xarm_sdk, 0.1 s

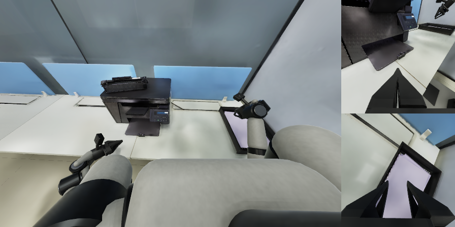R 502 -384 140, 53 -4 -84, 40 -87 29, 44. L 335 352 67, 69 -67 -26, -69 -72 1, 0. Base. Camera 61 60 584, 70 0 -71, 0 -100 0
right.set_servo_cartesian([502.3, -384.1, 140.2, 160.8, -26.5, 33.7])
right.set_gripper_position(414)
left.set_servo_cartesian([334.9, 351.9, 67.4, 178.7, -74.7, -42.7])
left.set_gripper_position(0)
base.move(0.0, 0.0, 0.0)

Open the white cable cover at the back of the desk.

right.set_servo_cartesian([512.3, -361.2, 140.2, 164.1, -25.3, 37.1])
right.set_gripper_position(425)
left.set_servo_cartesian([335.0, 351.8, 67.6, 178.8, -74.7, -42.9])
